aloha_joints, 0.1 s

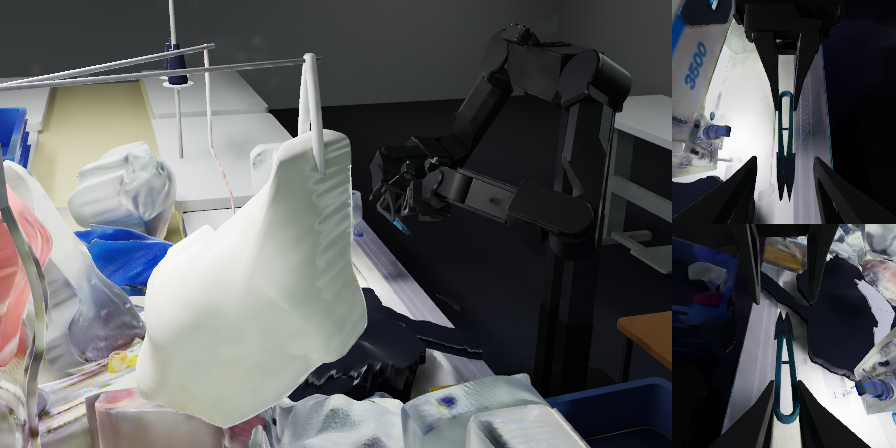R joints -19 25 27 -92 -4 62 6, 375 -34 154, 16 90 -40, 94 -1 34, 17. L joints 31 -37 -48 107 29 -42 -40, 362 43 191, 24 -71 -66, -94 0 -35, 44. Camera 1052 1840 859, -25 -91 -34, -96 27 0
[0.549, -0.640, -0.838, 1.868, 0.515, -0.728, -0.700, 0.44, -0.340, 0.431, 0.476, -1.611, -0.078, 1.081, 0.102, 0.17]

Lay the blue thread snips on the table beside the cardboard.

[0.546, -0.621, -0.846, 1.850, 0.493, -0.725, -0.692, 0.45, -0.340, 0.431, 0.476, -1.611, -0.078, 1.081, 0.102, 0.00]
